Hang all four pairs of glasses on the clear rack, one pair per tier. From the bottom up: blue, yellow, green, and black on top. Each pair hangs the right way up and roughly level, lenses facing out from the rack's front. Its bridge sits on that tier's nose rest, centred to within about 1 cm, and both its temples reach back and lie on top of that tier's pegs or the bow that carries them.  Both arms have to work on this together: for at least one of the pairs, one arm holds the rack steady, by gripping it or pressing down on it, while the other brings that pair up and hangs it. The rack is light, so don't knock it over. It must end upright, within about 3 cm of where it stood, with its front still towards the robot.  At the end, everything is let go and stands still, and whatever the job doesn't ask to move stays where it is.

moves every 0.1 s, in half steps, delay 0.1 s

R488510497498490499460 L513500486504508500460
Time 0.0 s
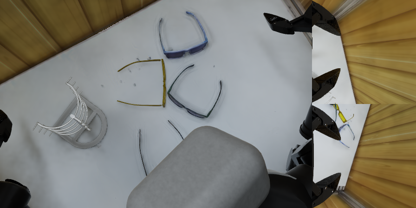C579 R574719360438557554564497577092e593714254 L392721287480557579597500525092e459715188

R475520493495480498460 L525502474508514501460
R453542483489462495460e562480513 L545508443513524501460
R437556479488448492460e579472524 L564508426517534501460e561492394
R433572474485442489470 L570512402519538502473e566480376
R425574473483438490480 L571514391521542503483
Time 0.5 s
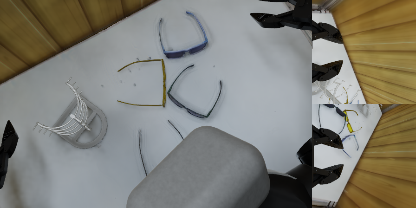C579 R560731355426564520528502596032e603709263 L410720274508542591600501491038e470713171

R420570473483436490491e548456583 L574520388522544501492
R421568476484436491500e538448596 L575520391520542500500e534460410
R428574474483436488500 L576524429517536501500e512462424
R425572473483436490500 L577532460513534501500
R432570481486444492500 L559524500507522499500
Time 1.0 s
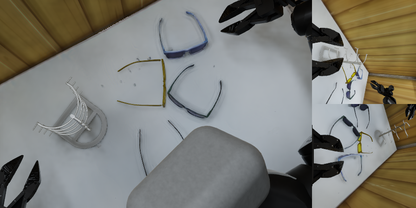C579 R542746349433569473477514596026e606700281 L428723256537527589591507460034e477707154

R440572486488452492500e436460599 L531518523503508499500e484486477
R464558493492472494500e462466566 L513506519e473480466
R489544500496490494500 L510508502
R501524503 L503506497
R500508500 Le494492489
